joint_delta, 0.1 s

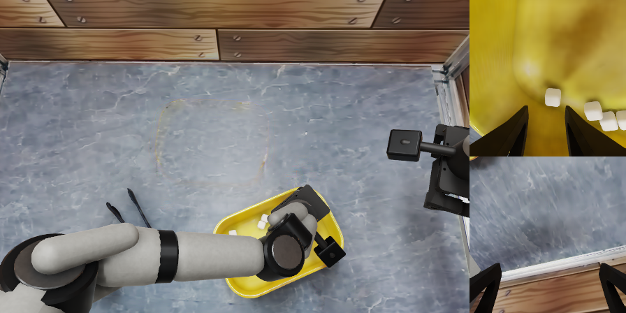R joints -74 66 -78 -97 11 35 -63, 423 -333 207, -1 0 -100, 96 -27 -1, 89. L joints -55 2 -94 -85 -31 40 -52, 400 -123 45, 32 -6 -95, -61 75 -26, 33. Camera 254 -24 777, 33 4 -94, 4 -100 -3

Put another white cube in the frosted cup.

L513497499522493486510502
